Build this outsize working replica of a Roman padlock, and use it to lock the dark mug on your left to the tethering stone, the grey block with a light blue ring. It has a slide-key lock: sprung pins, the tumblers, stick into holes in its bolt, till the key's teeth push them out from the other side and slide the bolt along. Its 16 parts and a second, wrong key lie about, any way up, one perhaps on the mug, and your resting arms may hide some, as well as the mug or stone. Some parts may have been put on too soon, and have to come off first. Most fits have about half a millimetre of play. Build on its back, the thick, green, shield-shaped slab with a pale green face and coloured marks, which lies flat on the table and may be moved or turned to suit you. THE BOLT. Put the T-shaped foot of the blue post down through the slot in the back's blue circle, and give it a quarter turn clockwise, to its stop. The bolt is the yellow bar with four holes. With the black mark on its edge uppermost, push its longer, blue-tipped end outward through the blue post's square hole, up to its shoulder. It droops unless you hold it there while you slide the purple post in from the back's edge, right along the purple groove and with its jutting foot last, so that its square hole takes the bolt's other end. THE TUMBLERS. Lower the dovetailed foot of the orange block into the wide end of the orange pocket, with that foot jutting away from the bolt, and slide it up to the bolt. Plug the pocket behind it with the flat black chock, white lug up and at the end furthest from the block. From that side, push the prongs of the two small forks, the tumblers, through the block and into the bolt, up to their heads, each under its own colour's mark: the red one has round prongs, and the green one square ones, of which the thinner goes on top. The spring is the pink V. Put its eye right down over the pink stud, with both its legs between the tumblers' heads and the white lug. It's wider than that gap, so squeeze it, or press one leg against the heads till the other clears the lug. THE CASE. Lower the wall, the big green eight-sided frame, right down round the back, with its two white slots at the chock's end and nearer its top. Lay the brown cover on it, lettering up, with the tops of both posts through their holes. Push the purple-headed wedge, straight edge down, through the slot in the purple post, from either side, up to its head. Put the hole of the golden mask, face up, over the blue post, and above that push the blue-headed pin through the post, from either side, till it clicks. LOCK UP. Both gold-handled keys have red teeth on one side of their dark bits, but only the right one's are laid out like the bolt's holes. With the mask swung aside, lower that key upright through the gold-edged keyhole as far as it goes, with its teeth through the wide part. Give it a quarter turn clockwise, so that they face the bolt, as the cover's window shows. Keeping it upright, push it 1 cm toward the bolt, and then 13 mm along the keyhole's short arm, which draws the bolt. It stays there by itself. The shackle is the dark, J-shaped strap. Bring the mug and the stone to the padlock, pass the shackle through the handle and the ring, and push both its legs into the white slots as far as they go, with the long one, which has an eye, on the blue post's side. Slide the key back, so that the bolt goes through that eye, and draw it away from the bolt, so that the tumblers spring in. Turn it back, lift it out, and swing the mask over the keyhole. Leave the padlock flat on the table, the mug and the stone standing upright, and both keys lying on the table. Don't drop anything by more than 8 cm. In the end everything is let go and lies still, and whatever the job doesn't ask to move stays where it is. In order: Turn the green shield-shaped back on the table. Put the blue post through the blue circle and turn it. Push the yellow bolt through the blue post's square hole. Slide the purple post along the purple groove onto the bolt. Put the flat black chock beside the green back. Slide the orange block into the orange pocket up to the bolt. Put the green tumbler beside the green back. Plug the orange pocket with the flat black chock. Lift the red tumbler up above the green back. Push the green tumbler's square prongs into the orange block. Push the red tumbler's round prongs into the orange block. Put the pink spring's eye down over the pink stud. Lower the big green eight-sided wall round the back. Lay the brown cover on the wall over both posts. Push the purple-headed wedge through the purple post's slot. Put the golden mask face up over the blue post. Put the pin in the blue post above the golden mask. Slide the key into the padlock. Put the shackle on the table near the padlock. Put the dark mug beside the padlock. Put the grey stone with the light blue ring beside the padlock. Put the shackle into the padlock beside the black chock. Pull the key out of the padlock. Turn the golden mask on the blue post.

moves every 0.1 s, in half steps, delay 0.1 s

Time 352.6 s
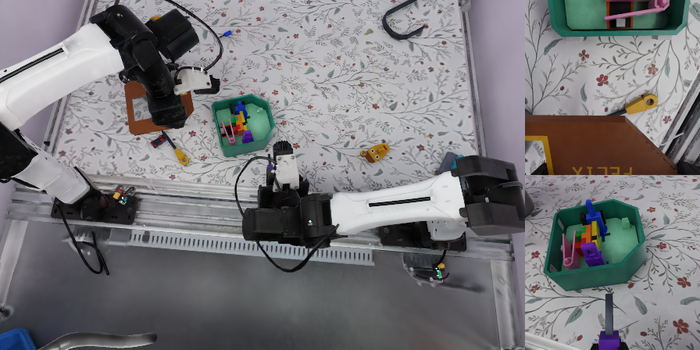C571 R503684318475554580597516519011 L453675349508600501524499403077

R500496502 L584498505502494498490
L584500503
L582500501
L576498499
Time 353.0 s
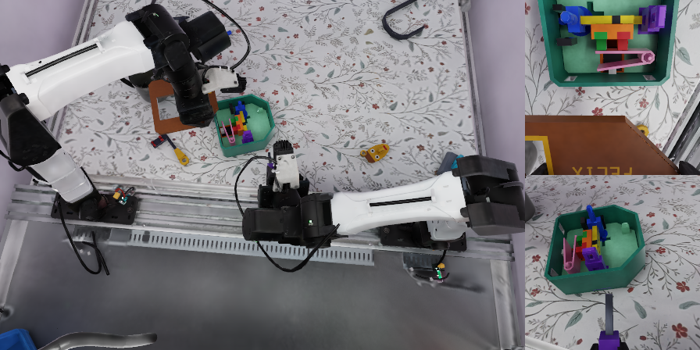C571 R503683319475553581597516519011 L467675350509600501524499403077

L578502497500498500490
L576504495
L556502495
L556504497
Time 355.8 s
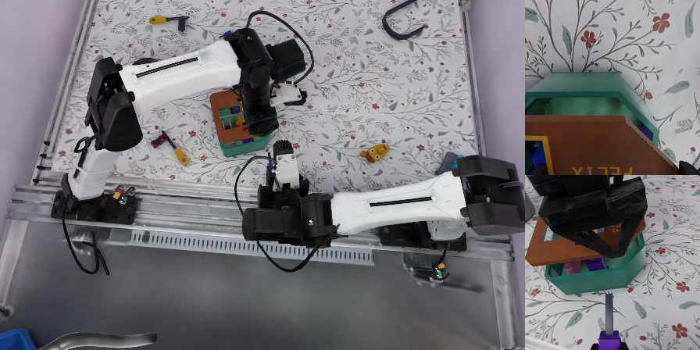C571 R503683319475553581597516519011 L497690351507600501525499403077

L498486500
L498488500
L498494500
hold
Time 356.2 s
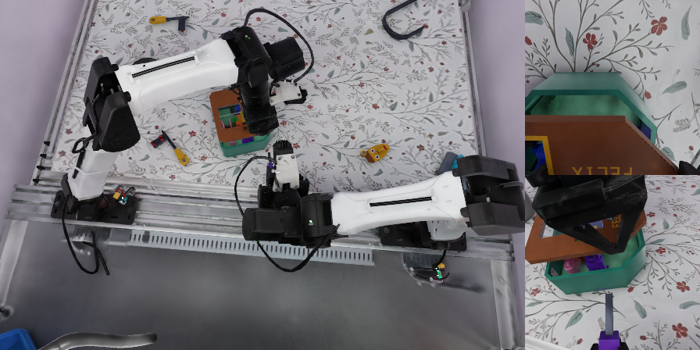C571 R503684319475554581597516519011 L497688351509600502525499403077

hold
L498504500
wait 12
L498504500
L498506502500498502490
L498512502
L500516502
L500520502
L502520502
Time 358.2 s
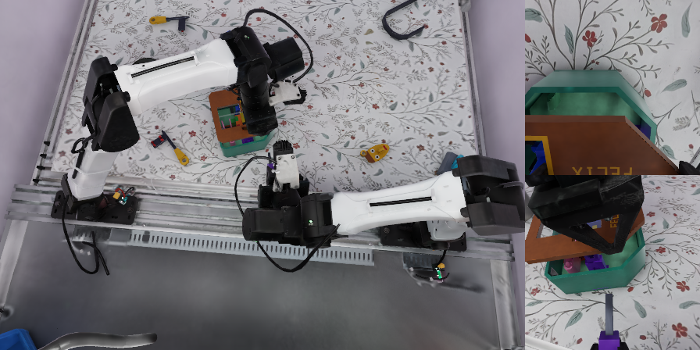C571 R503684318475554581597516519011 L496689351508600501525499403077

L504516504
L506512506
L508506506
L508504506
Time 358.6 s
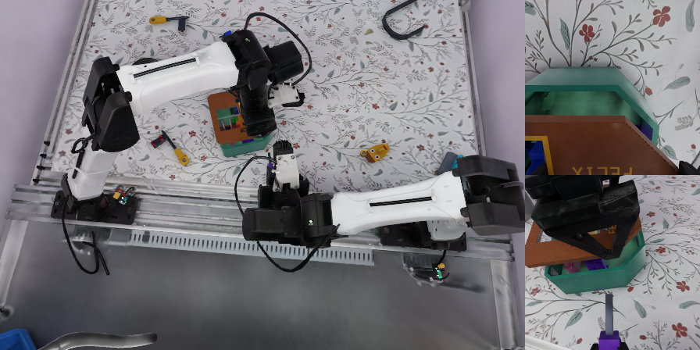C571 R503684318475554581597516519011 L495690351507600501525499403077

L508504506
L506502506
L506502506
L504502504
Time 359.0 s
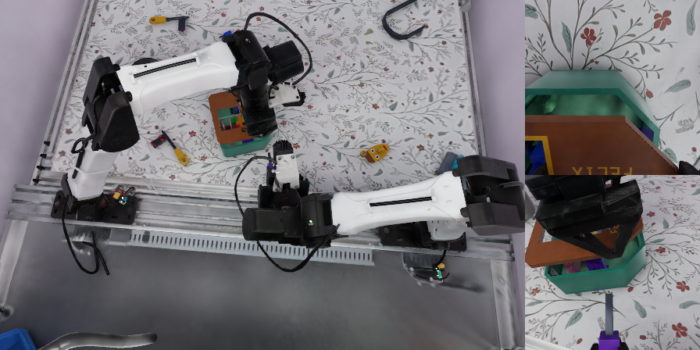C571 R503684318475554581597516519011 L496690351508600501525499403077

L502502502
hold
hold
hold
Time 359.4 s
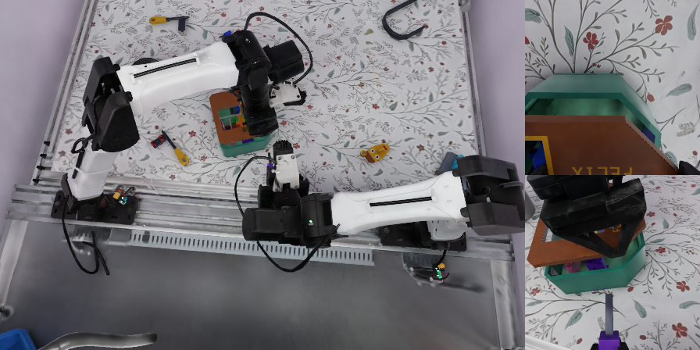C571 R503684318475554581597516519011 L496691351509600502525500403077

L498504500
L496504500500500502490
L496506500
hold
L500504500
hold
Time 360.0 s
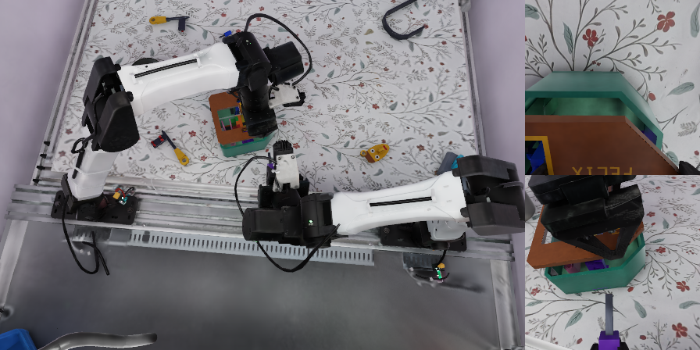C571 R503684318475554581597516519011 L496691351508600502526500403077

L502502502
L500504502
L500504500
L500504500
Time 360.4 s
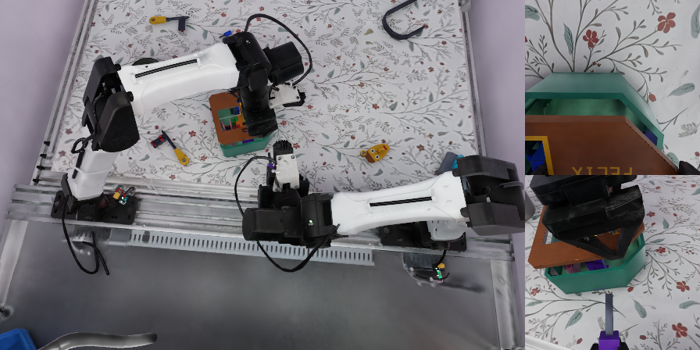C571 R503684318475554581597516519011 L496692351508600502526500403077

L500504500
hold
L500504500
hold
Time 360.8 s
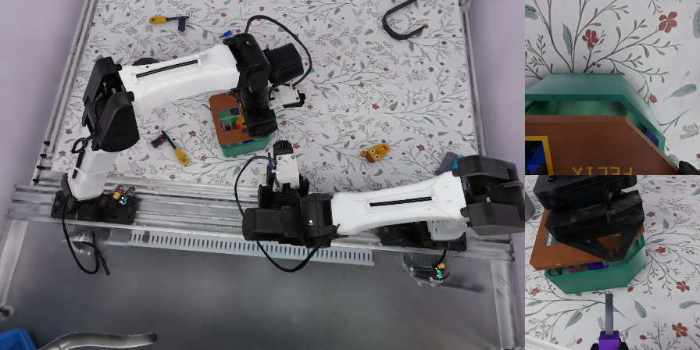C571 R503684318475554581597516519011 L496693351508600502526500403077

L500502500
L500504500
L498504500
L500504500
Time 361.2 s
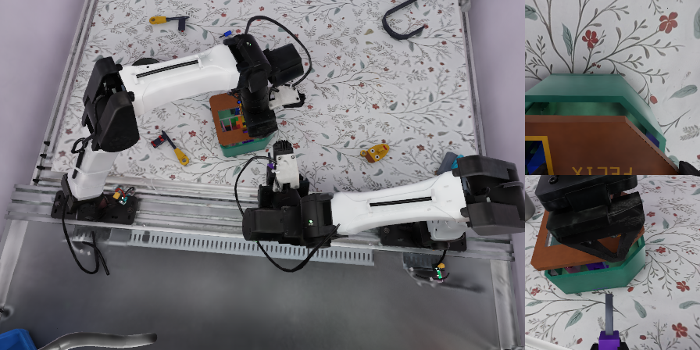C571 R503684318475554581597516519011 L496693351508600502526500403077

L500504500
hold
hold
L500502500
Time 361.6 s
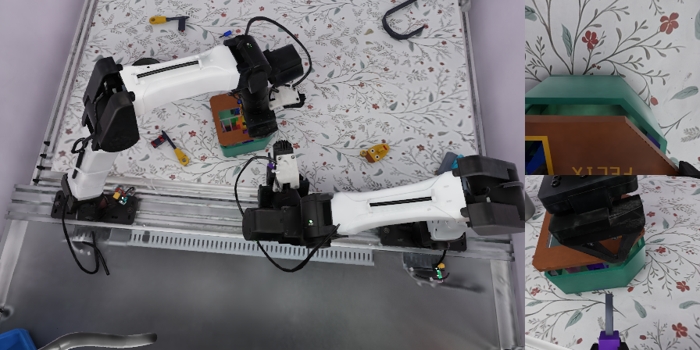C571 R503684318475554581597516519011 L496693352508600502526500403077

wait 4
L500506498500502502490
L498512494498502504490
L498512494
L498514496
L498518496
L498522496
L498528496
L498530496
L498532496
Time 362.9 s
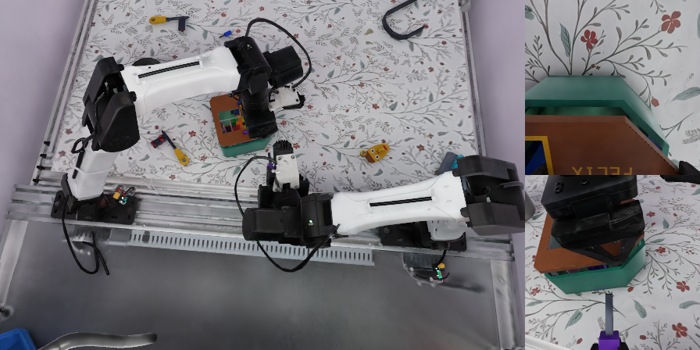C571 R503684318475554581597516519011 L496695351508600502526500403077

L500528498
L504522498500502500490
L502516498
L502512498
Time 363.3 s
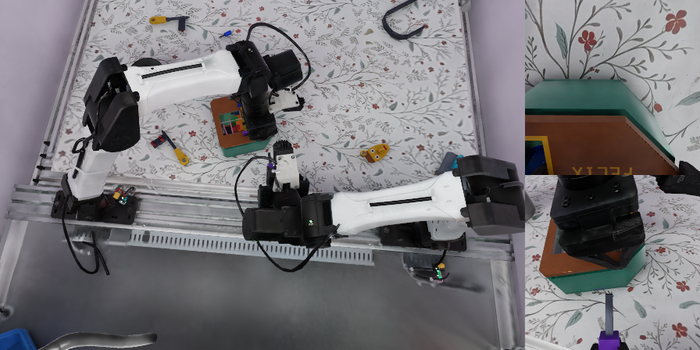C571 R503684318475554581597516519011 L496698352508600502526500403077

L502508498
L502504498
L502504498
L500504498
L500504498
L500504498
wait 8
L498502500
L498500502
L498500502500498500514
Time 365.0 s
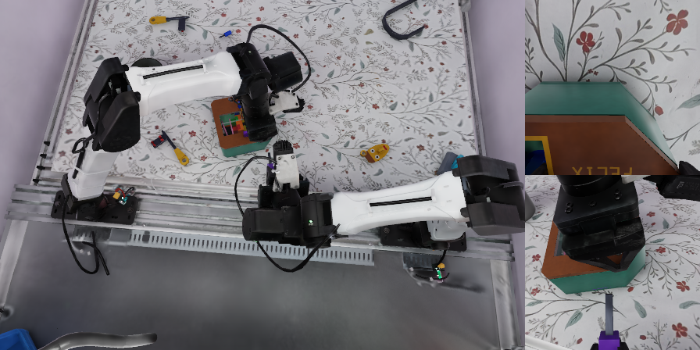C571 R503684318475554581597516519011 L496698351508600502525500403077

L498500502500498500508
L498500502500498500507
hold
hold
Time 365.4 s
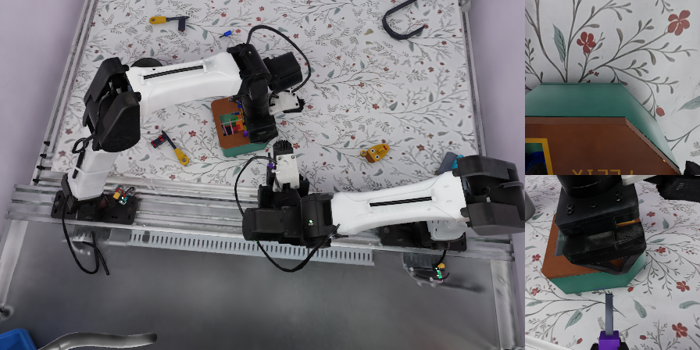C571 R503684318475554581597516519011 L496699352508600503525501403085

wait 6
L498494500
L498490500
L498486500
L498482500
L500478500
L500474500
L500470500
L500468502
L502472502
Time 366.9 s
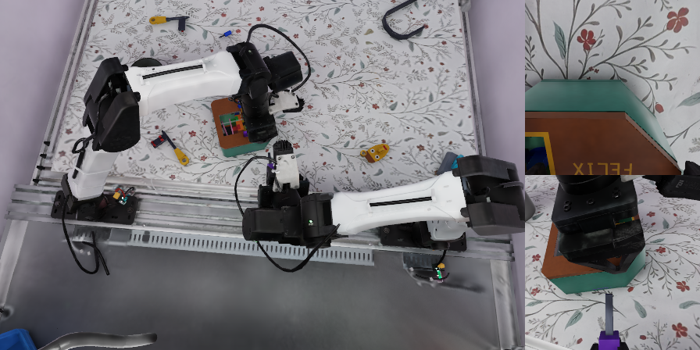C571 R503684318475554581597516519011 L496697351507600502525500403085

L504476502
L506480502
L506480504
L506480504
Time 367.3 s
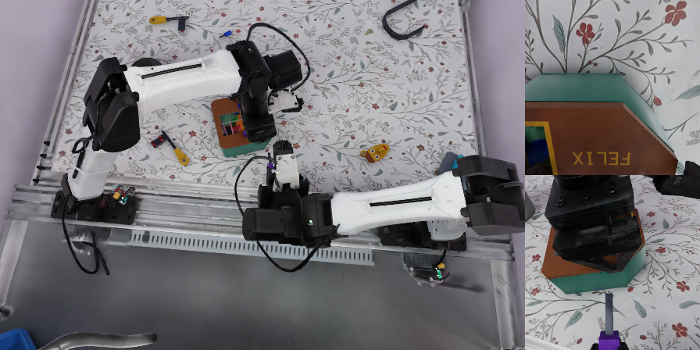C571 R503684318475554581597516519011 L495697351505600501525500403085

L508484506
L506486504
L504490502
L502492500
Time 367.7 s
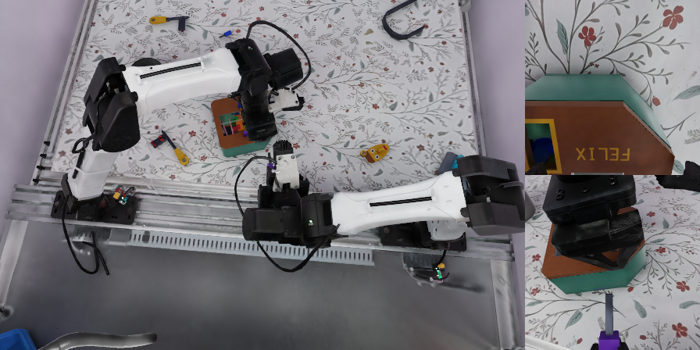C571 R503684318475554581597516519011 L496696351507600502525500403085

L502494500
L502494502
L502494502
L502494502
L502494500
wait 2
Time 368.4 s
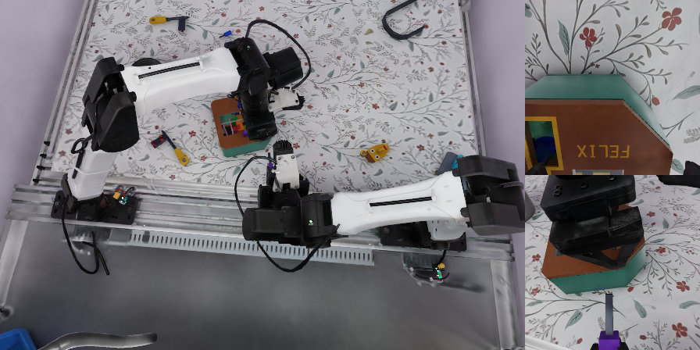C571 R503684318475554581597516519011 L496694351508600502525500403085

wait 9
L500488500
L502474500
L496448502500500498500
L490428503498500496500
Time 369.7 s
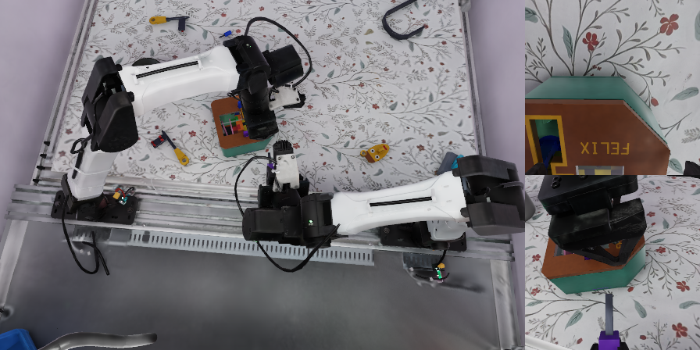C571 R503684318475554581597516519011 L497691352510599504525501403085

L462426502495498488500
L440422504495498478500
L434430504494500474500
L432442504498502464500
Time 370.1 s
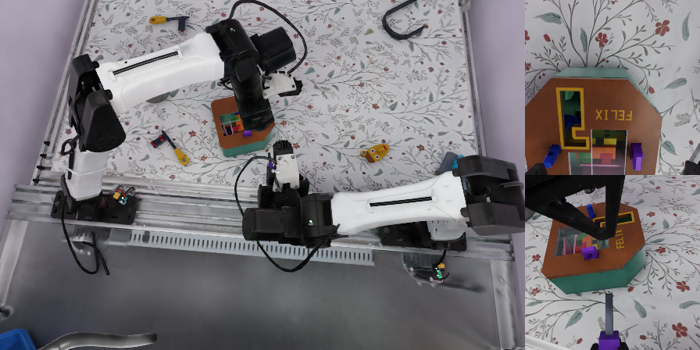C571 R503684318475554581597516519011 L490679353517598505529499404085

L440462500500506458500
L455492493496508468500
R487504513489500491490 L457496493502510462500
R474510528479498481490 L459498490505512456500
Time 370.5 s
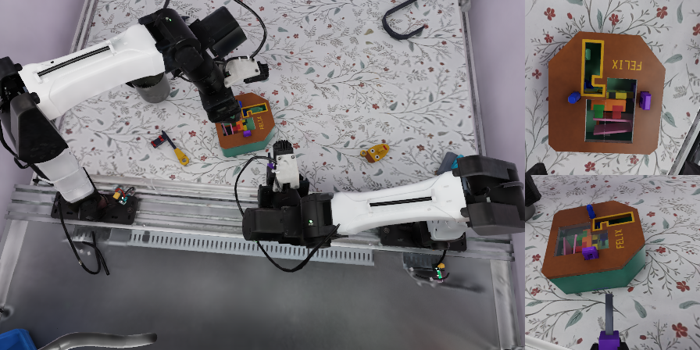C571 R502683318475554580597516519011 L479672354533594507530496405085

R471512526479496479490 L461512486504512464500
R478532533472494470490 L459504486510512459460
R486548529468488462490 L467504484515514455460
R487546521468488464490 L467520480512514463469
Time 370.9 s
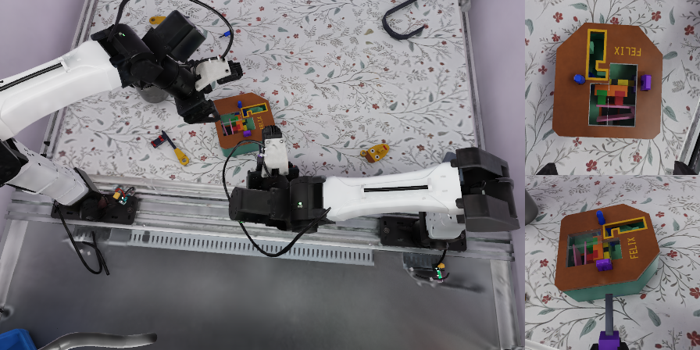C571 R497681324478563574597514517011 L468674350549587510528496404046

R487542523468486468490 L463524476514512463494
R493542518468486470490 L469524478518514459500
R493542512470486472490 L471534476516514465500
R493540514471486476490 L470536474518514467500
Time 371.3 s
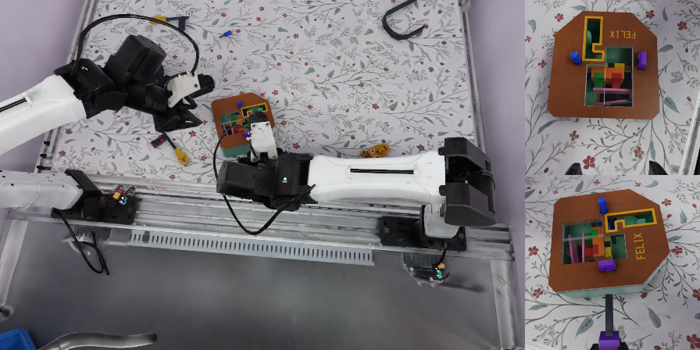C571 R493682328482574565598508519011 L458678346561578516527498404041

R497540512473486476490 L483528477520516467500
R500538508477488479490 L489530479516516473500
R499538510479490481490 L499518488509514481500
R499542510479490483490 L514504497505512488500
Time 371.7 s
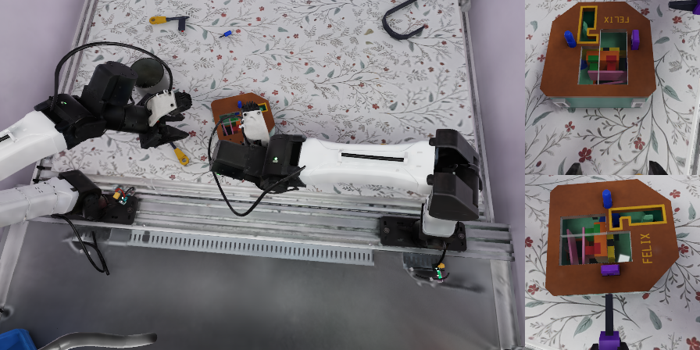C571 R492684331484580557598504522011 L453682342570568520525504403041

R497548512481490485490 L516506499502510492500
R499552514483492487490 L510512497498508496500
R500548508487494489490 L508516496498508498500
R498544506489494491490 L508518494496508498500
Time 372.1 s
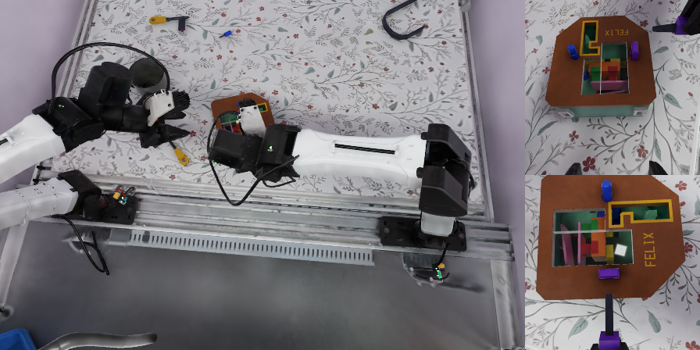C571 R492687333486584552597501523011 L454680343573566521523505403041

R496540504492494494490 L506518494496508500500
R494540506494494494490 L504512496
R495542510496496496490
R495546510496496496490
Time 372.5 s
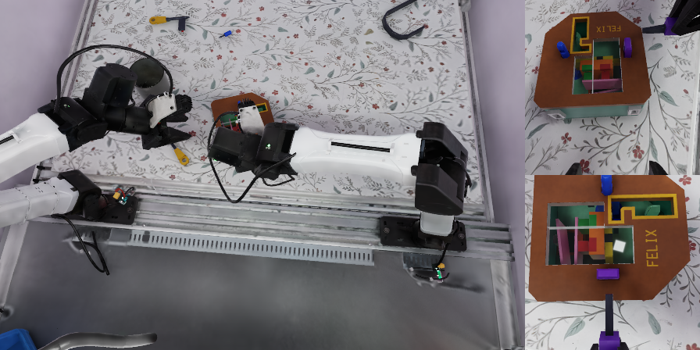C571 R492689334486585551597501524011 L455682342573566517520503402041

R497550510496496496490
R500548508494498494490
R504548504494498492490
R506546502494498492490
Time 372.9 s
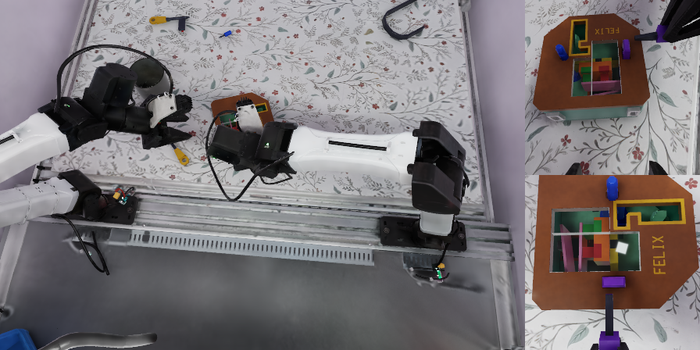C571 R490690335485585551597502524011 L455682342574566517519504402041

R506540500494496492490
R506538500496496494490
R506538500496496494490
R506534500496498494490
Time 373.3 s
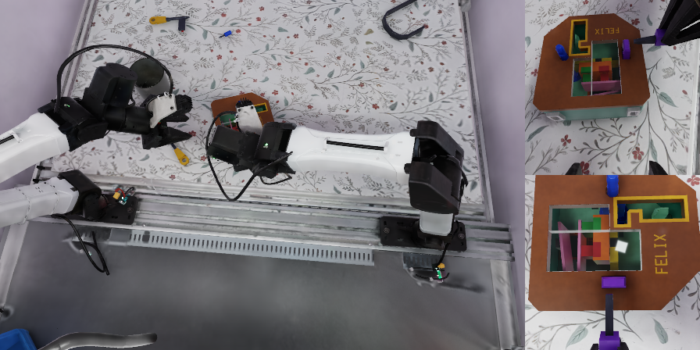C571 R491692335486585550597501525011 L455682342574566517519504402041

R504524500496498494490
R500510500
hold
hold
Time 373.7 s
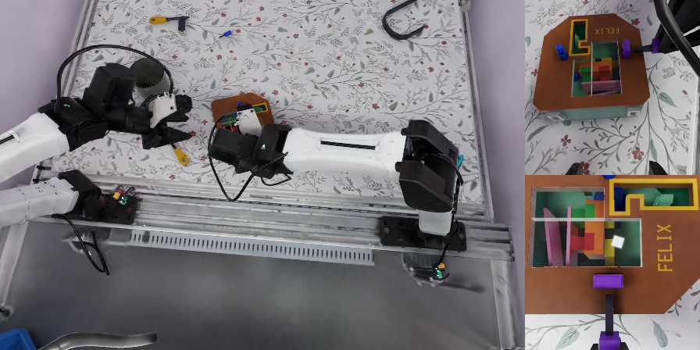C571 R491696335488587548597499526011 L455682342574566517519504402041

R500496500
R500496500
R500496500
R500496500
R500496500
R500496500
R500496500
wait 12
R498496502
R498496504
R498496504
R498496506
R496496506
R496496508
R496496508
R497496510
R497498510
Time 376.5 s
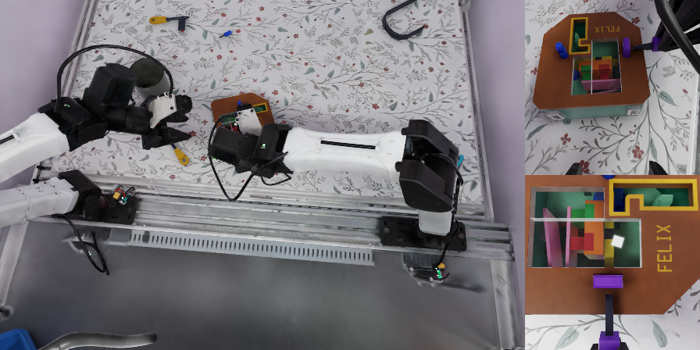C571 R491696335488587548597499526011 L455683342573566517520503402041

R495498510
R495498510
R493498510
R494500508
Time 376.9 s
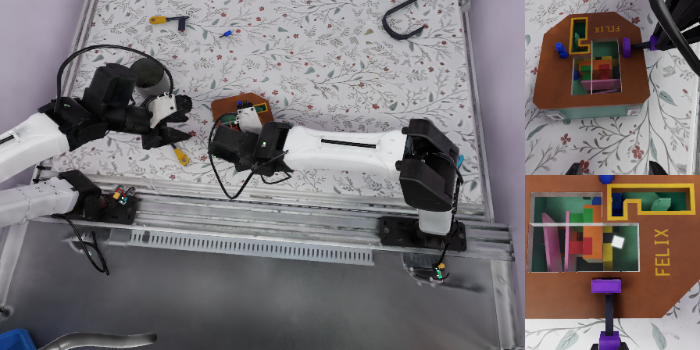C571 R491695336488587548597500525011 L455683342573566517520503402041

R494500508
R496502508
R494504508
R496504508
R496504508
R494504508
R494504506
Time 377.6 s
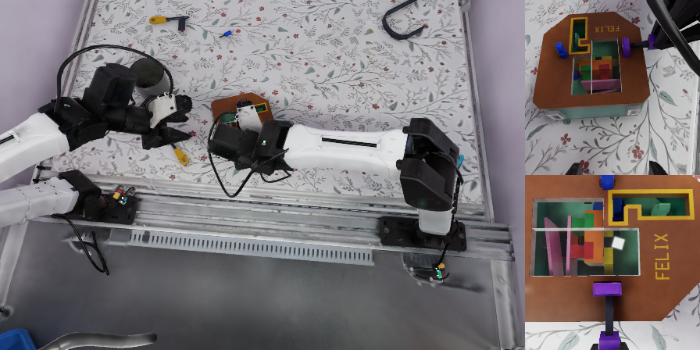C571 R491694336487587549597500526011 L455683342573566517520503402041

R494504506
R494504506
R496504506
R498502504
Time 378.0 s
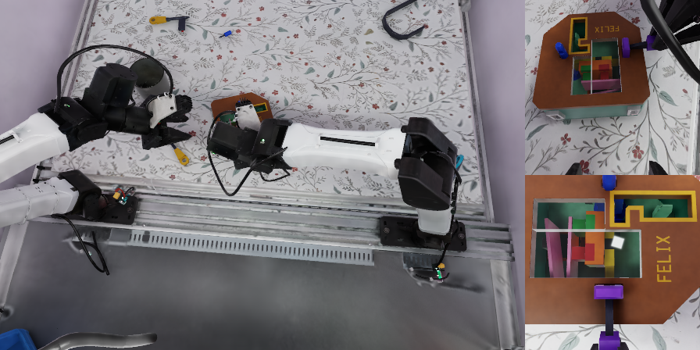C571 R491695337488587548597499526011 L455683342573566517520503402041

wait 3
R500500492
R499500486500502502490
R501498484
R501504486500504502490
R504508492
R504508496
R502508498
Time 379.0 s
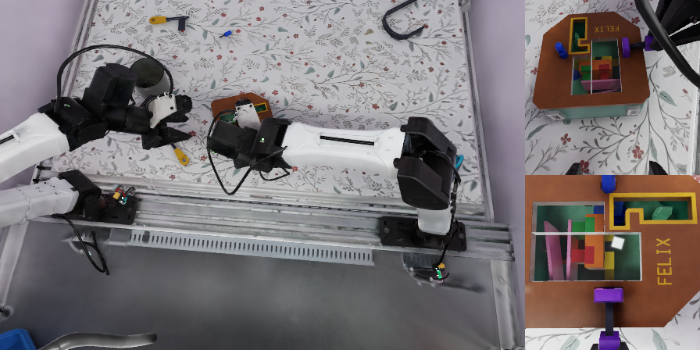C571 R491695337488587548597499526011 L455683342573566517520503402041

R502508494
R502508494
R502508494
R502508494
R502508494
R502508494
R504508494
R504506496
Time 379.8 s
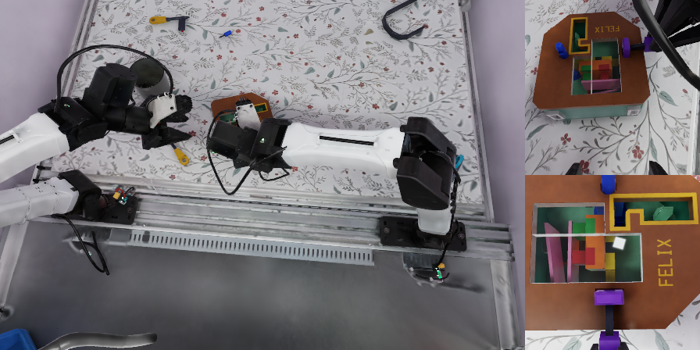C571 R490695337487587548597501524011 L455683342573566517520503402041

R506504498
R506500498
R506500498
R504500498
R504500498
R504500498
R504500498
R504500498
R504500498
R504500498
R504500498
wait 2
R502500502
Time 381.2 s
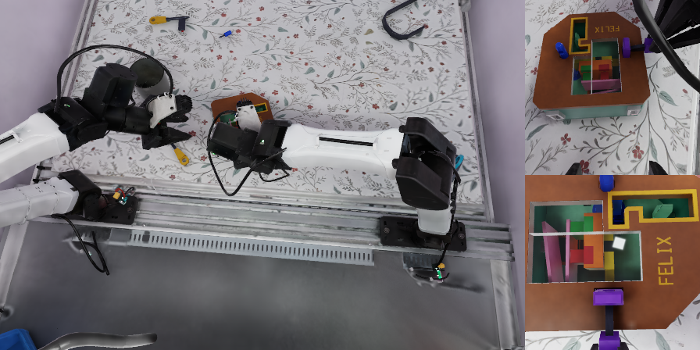C571 R491696337488586549597501524011 L455683342573566517520503402041

R500500506500502498490
R501500510
R499500512
R497498516
R493498520
R491498523
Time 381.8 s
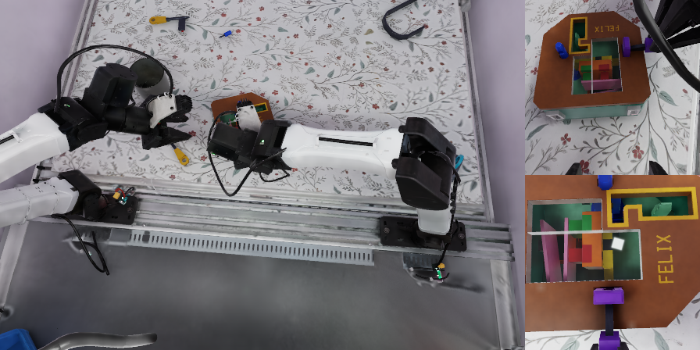C571 R491696337488587549597500524011 L455683342573566517520503402041

R492498529
R492498533
R492498537
R492498533
